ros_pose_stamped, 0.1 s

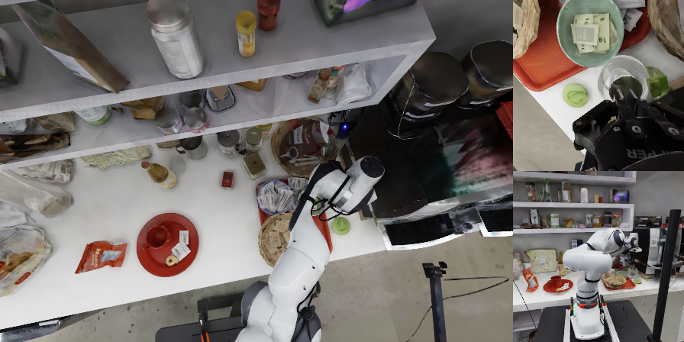R 601 -524 115, -5 -4 -100, 89 -45 -2, 13. Camera 456 -149 1209, 25 -4 -97, -15 -99 1
pose: {position: {x: 0.6011, y: -0.5235, z: 0.1147}, orientation: {x: 0.852, y: 0.522, z: -0.029, w: 0.003}}
gripper: {position: 0.0133}

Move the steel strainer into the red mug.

pose: {position: {x: 0.6057, y: -0.5233, z: 0.0918}, orientation: {x: 0.855, y: 0.518, z: -0.016, w: 0.009}}
gripper: {position: 0.0000}
